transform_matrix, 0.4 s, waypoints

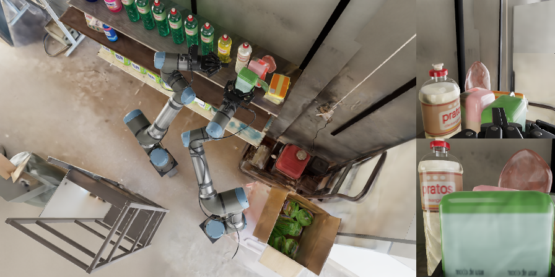R 570 168 847, 95 30 2, 30 -95 0, 88. L 502 257 954, 74 -67 -6, -67 -74 0, 0. Camera 22 -206 2099, 17 20 -96, 78 -63 0
right matrix: -0.020 0.304 0.952 0.570 -0.002 -0.953 0.304 0.168 1.000 0.004 0.020 0.847; gripper: 0.088
left matrix: 0.042 -0.672 0.740 0.502 -0.041 -0.741 -0.670 0.257 0.998 -0.003 -0.059 0.954; gripper: 0.000

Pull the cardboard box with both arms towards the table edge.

right matrix: 0.024 0.270 0.963 0.500 0.008 -0.963 0.270 0.138 1.000 0.001 -0.026 0.852
left matrix: 0.094 -0.672 0.735 0.413 -0.081 -0.741 -0.667 0.258 0.992 0.003 -0.124 0.911
